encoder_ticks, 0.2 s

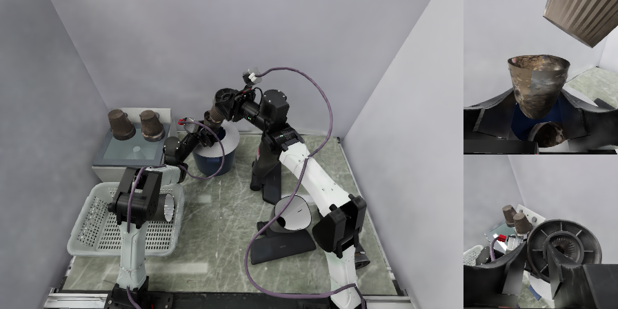R joints 31 126 130 1 -19 11, 523 86 405, 64 77 8, 77 -62 -16, 31. L joints -8 130 80 70 27 -7, 596 139 227, 76 -57 31, -59 -81 -3, 63. Camera -60 33 867, 63 2 -78, 6 -100 2
2406,3482,3524,2059,1836,2171,31,1959,3522,2956,2840,2358,1968,63

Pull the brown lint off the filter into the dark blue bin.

2407,3485,3528,2053,1836,2168,0,1964,3522,2942,2859,2368,1942,87
